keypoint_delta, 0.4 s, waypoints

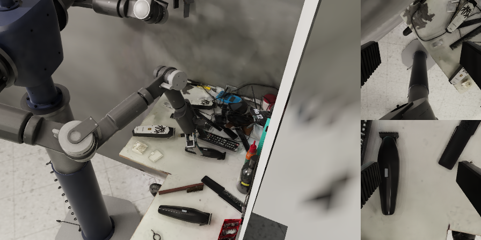R 80 927 754, 40 91 -9, -23 0 -97, 73. L 3 653 1223, -2 100 -1, 49 0 -87, 75. Camera 1057, 0 72 69, 100 0 0

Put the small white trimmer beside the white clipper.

R499501506501499506499500497 L502503499498501500502500502
